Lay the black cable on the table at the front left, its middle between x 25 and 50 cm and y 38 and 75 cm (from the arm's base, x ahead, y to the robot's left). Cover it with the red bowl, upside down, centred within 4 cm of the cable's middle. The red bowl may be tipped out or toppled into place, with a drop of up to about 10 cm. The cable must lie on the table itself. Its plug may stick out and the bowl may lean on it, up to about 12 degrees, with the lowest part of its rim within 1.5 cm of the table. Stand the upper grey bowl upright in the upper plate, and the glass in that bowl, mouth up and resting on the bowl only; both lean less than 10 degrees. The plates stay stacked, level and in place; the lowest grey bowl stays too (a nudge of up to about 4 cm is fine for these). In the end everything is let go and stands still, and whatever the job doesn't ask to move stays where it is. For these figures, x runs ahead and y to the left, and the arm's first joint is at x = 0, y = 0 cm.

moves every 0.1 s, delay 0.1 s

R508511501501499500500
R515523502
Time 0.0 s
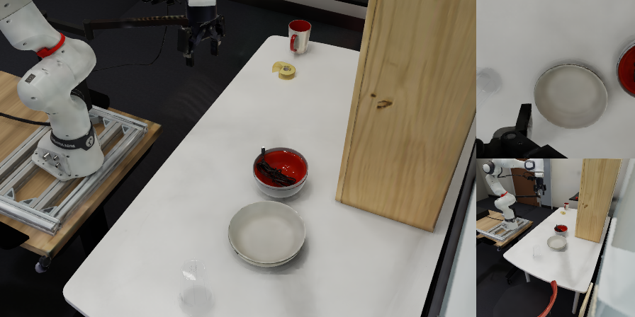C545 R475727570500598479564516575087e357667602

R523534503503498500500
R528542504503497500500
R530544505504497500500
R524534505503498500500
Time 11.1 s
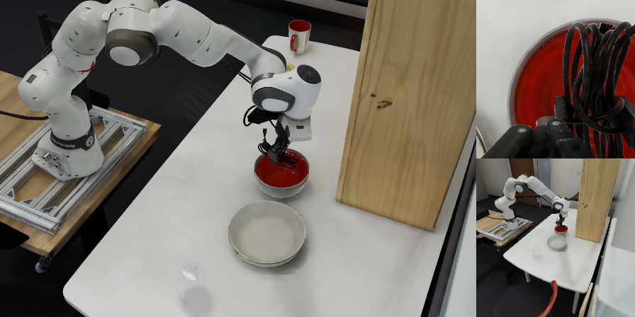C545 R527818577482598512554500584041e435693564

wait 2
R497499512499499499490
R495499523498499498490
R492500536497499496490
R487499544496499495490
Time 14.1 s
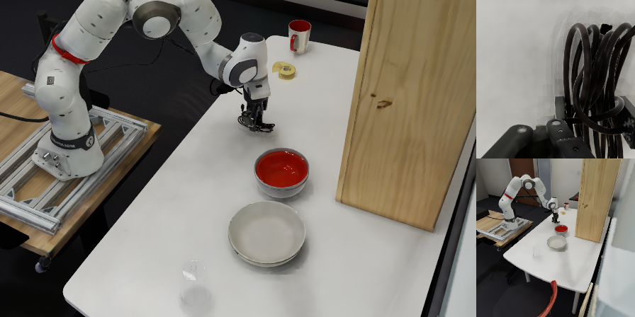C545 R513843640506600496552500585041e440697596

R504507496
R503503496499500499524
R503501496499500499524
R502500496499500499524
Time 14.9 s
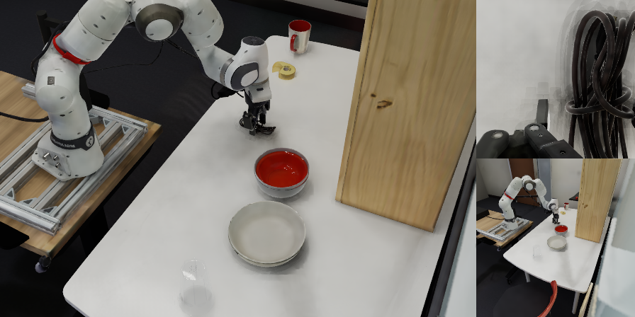C545 R515846639507600496552500585064e442699597

R498500500
R498500500
R498500499
R498500499
hold
R498486499499501501500
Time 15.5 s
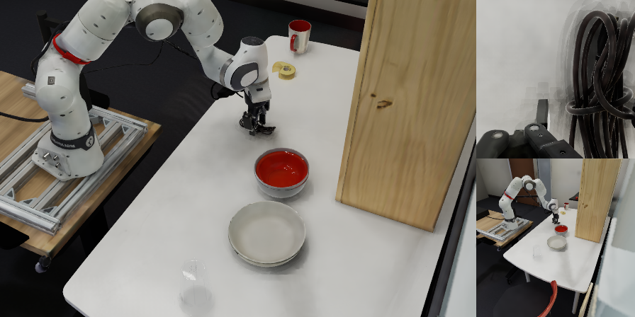C545 R515846639507600496552500586064e441699597

R498472500498502502500
R502454492497503504476
R505438483496503507476
R513433468496504508478
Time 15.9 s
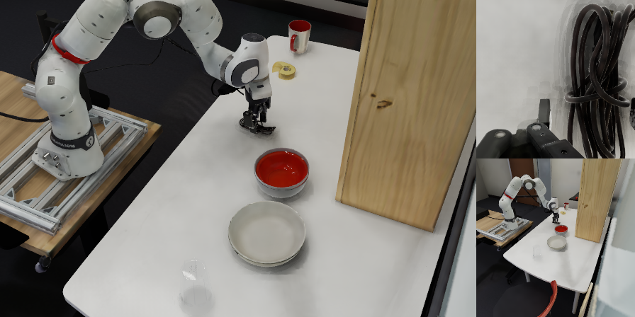C545 R516841639507600494553502585057e440696597

R521434455496503509488
R522448452497502509500
R521461456498501509500
R519471463499501509500
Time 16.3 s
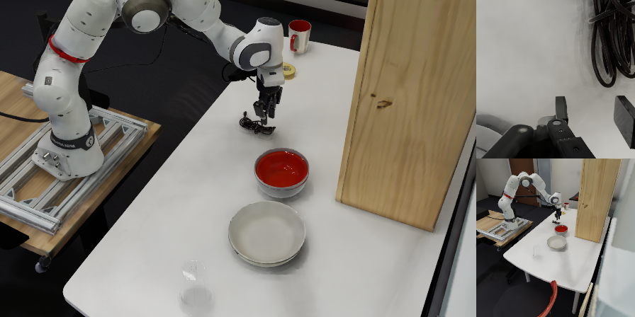C545 R523824626502599488557509582040e435690592

R511481477500500508500
R514487478500500508500
R517493476500500508500
R522496470500501508500
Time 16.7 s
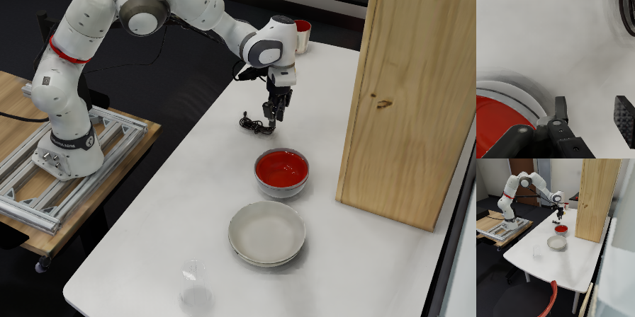C545 R529818615498599484558514580040e436690589

R520499476501501507500
R521502476501501507500
R519503480502500507500
R518503481502500507500
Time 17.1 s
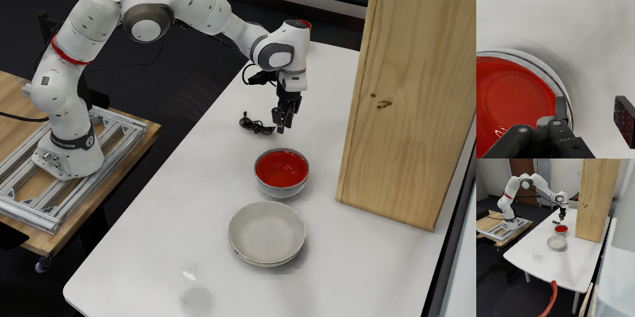C545 R535817606495598482559518579040e439693587

R516503484502500507500
R514502487502500507500
R511502492502500506500
R509501494503499506500
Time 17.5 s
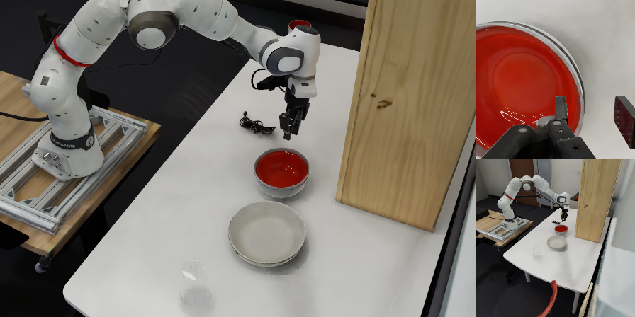C545 R539818600492598480560521578040e442698586

R507501496503499505500
R506500496503499505500
R505500495503500505500
R504500495503500505500
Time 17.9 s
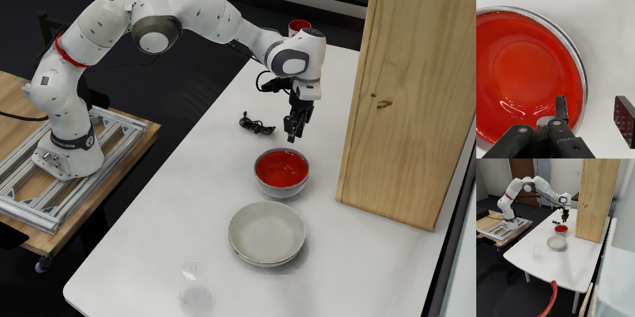C545 R542819597491597480560522577040e444700586

R504500496503499505500
R502499498503499505500
R501499501503499505500
R499499502504499504500
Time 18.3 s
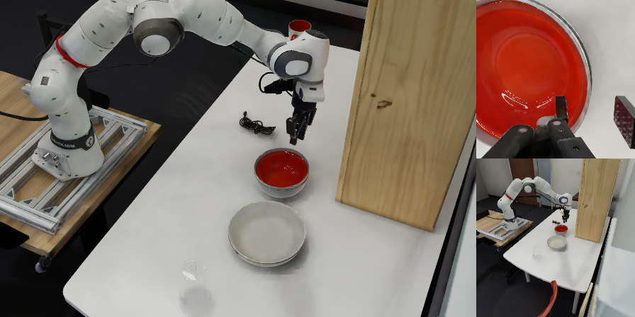C545 R543819595490597479560523577040e445702585

R499499503504499504500
R498499503504499504500
R498499503504499504500
R499499503503499503500
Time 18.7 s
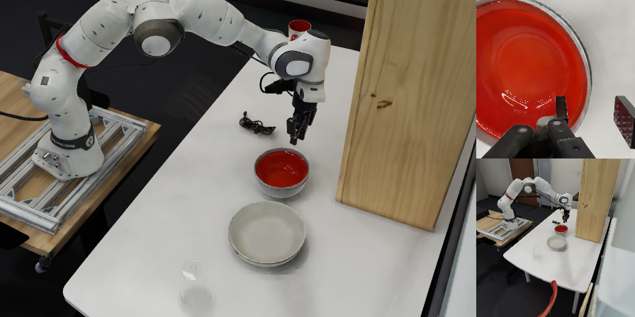C545 R543819595489597480559523577040e445702585

R500499502502499502500
R500500502
R499500503
R499500502
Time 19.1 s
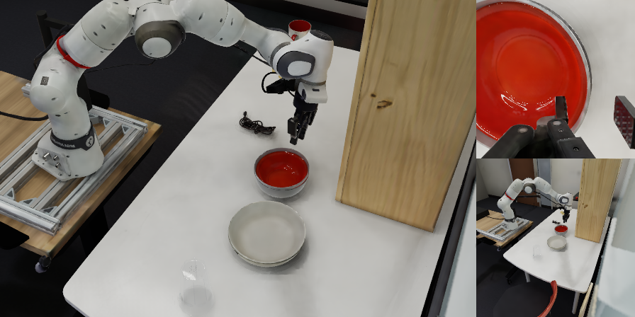C545 R543818596487597481558523578040e446703585

hold
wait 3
R499514497
R499529494
R500529494
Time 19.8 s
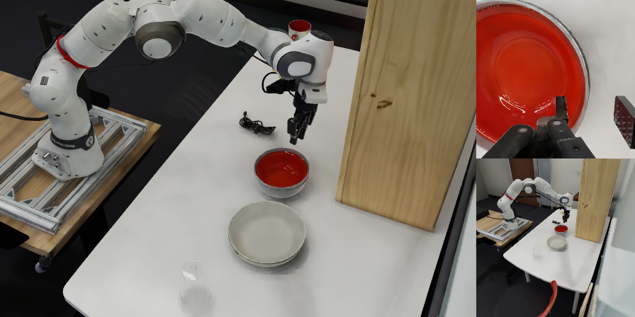C545 R543819596486597482558523578040e446704585

R502530494
R505526494
R507517494
R508510495498500497500
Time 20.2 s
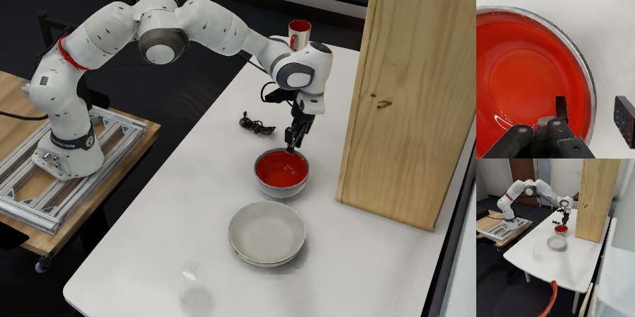C545 R541828595484597483558523578040e448707584

R508504495498500497460
R508502495498499497460
R507501495498499497463
R506502495498499497473
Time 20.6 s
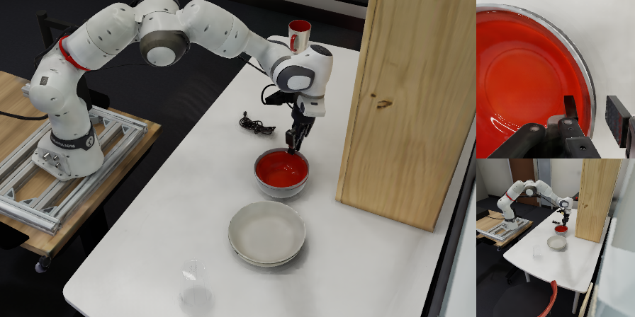C545 R542829595484597484558523578022e448708584

R505502496498499497483
R503502498498500498493
hold
hold
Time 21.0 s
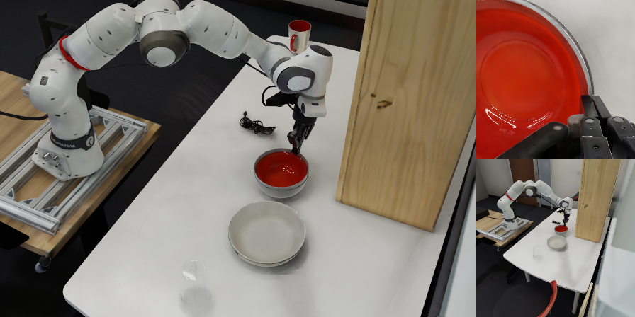C545 R543829594486598483558522578003e448709584

hold
hold
hold
hold
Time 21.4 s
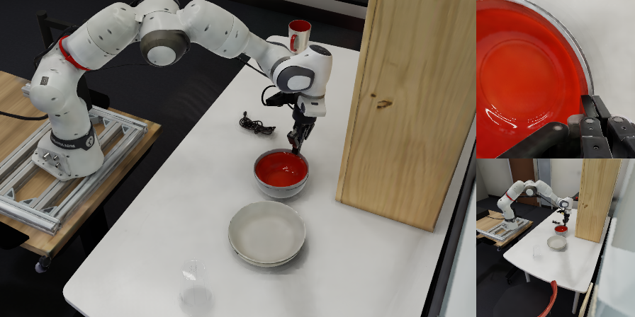C545 R543830594486597482558523578003e449709584

hold
hold
hold
R500484500504499498498
R500468500507498495498
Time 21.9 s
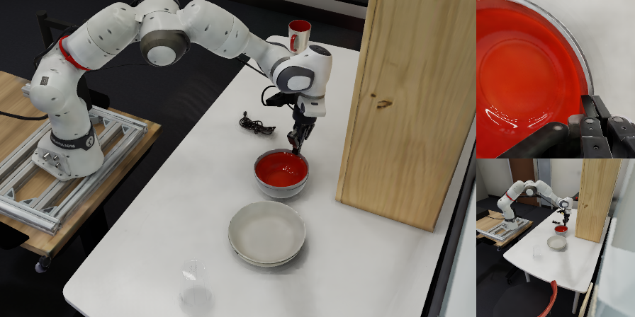C545 R543830594487597482559523578003e448708584

R492448499513496492498
R481430498517494491498
R459424494519494490498
R458439494514495494498
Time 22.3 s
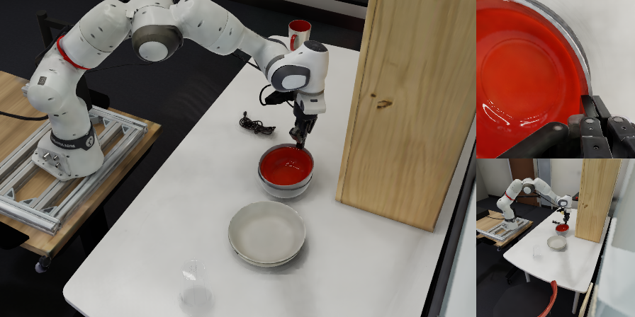C545 R546821594497600492558508581003e443700580

R443444492514494494498
R440458493513494494498
R438464494514494493498
R437468490512495493498
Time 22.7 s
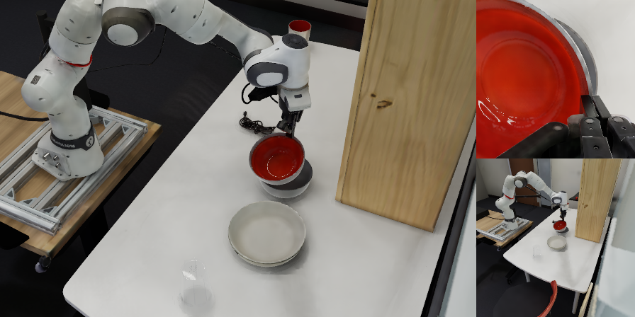C545 R535807590505600507555492583003e429685573

R450473493508496495498
R451479492508496495498
R452483493509496494498
R449485491511496493498
